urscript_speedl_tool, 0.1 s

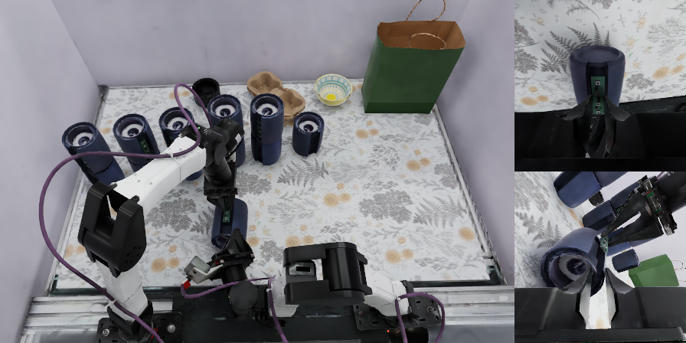R -84 862 366, -34 -3 94, 49 -86 16, 18. L -100 840 441, 11 99 9, 99 -11 -2, 16. Camera 952, -2 84 54, 100 3 0

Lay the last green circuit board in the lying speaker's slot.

speedl(in_tool([0.000, 0.000, 0.000, 0.00, 0.00, 0.00]), a=5) # right
rq_move(255) # right
speedl(in_tool([-0.003, -0.003, 0.030, 0.05, -0.06, 0.00]), a=5) # left
rq_move(255) # left
